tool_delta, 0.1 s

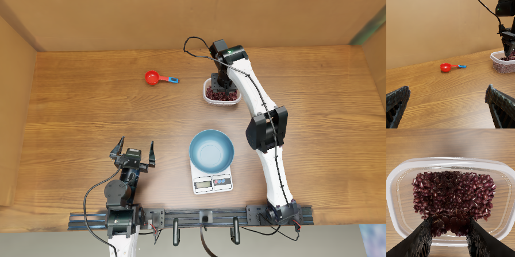R 110 810 457, 1 99 10, 100 -1 0, 38. L -193 717 208, 12 7 99, 98 15 -13, 91. Camera 903, -1 94 34, 100 1 0

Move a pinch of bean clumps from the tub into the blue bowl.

R488496437501513500497 L500500500
